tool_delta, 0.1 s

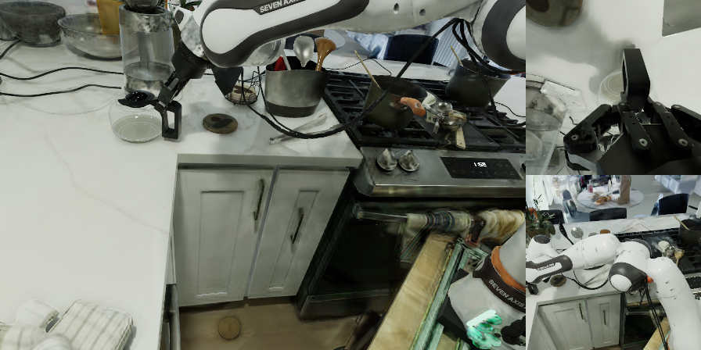R -185 350 652, -50 87 6, -12 0 -99, 28. Camera 445, 9 63 77, 99 -15 0

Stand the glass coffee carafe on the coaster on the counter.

R503500498500501500472
